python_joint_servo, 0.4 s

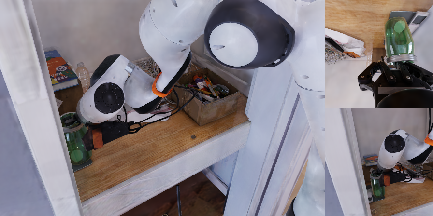R joints 41 30 -20 -110 -101 168 125, 664 280 160, 74 -2 -67, 2 100 -1, 35. Camera -81 509 756, 64 -48 -60, -60 -80 0
arm.servo_j([0.708, 0.520, -0.347, -1.926, -1.760, 2.930, 2.184])
arm.gripper.move(0.035)

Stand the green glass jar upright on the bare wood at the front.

arm.servo_j([0.709, 0.525, -0.347, -1.920, -1.761, 2.930, 2.191])
arm.gripper.move(0.000)
